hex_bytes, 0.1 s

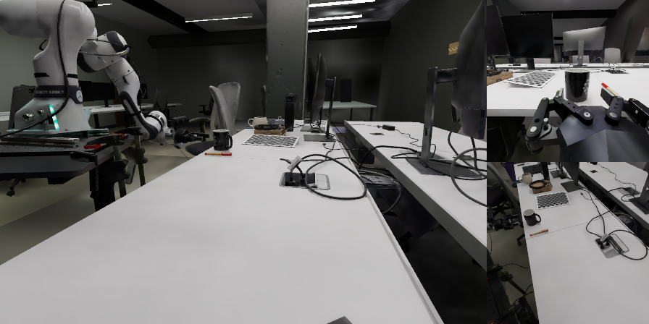R -192 227 1378, 97 1 -24, -24 1 -97, 87. Camera 288, 0 25 97, 100 1 0

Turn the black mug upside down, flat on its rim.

800800800800800800000
